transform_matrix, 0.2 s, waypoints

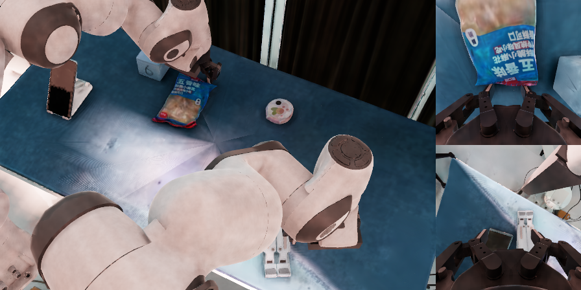R 325 -354 164, -1 0 -100, -53 85 0, 85. L 674 135 24, 18 2 -98, -3 100 1, 53. Camera -158 -399 1193, 47 27 -84, 50 -86 0
right matrix: -0.845 -0.535 -0.007 0.325 -0.535 0.845 0.001 -0.354 0.005 0.004 -1.000 0.164; gripper: 0.085
left matrix: -0.984 -0.026 0.176 0.674 -0.023 1.000 0.016 0.135 -0.176 0.012 -0.984 0.024; gripper: 0.053

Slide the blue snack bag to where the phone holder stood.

right matrix: -0.845 -0.535 -0.006 0.325 -0.535 0.845 0.001 -0.354 0.004 0.004 -1.000 0.164
left matrix: -0.967 -0.175 0.187 0.629 -0.172 0.985 0.035 0.137 -0.190 0.002 -0.982 0.031; gripper: 0.054
